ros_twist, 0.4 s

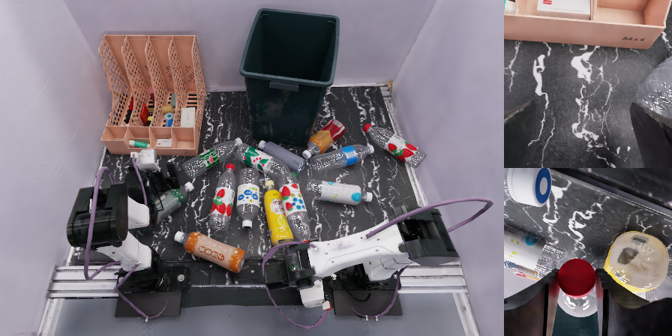R 73 -136 80, 37 -22 -90, -18 94 -31, 30. L 344 321 47, 94 -5 -32, -1 -99 10, 89. Camera -179 4 954, 51 1 -86, 0 -100 -2

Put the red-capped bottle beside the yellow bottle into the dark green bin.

right_twist: {linear: {x: 0.001, y: 0.001, z: 0.006}, angular: {x: -0.03, y: 0.00, z: -0.02}}
right_gripper: {position: 0.000}
left_twist: {linear: {x: 0.000, y: 0.000, z: 0.000}, angular: {x: 0.00, y: 0.00, z: 0.00}}
left_gripper: {position: 0.089}
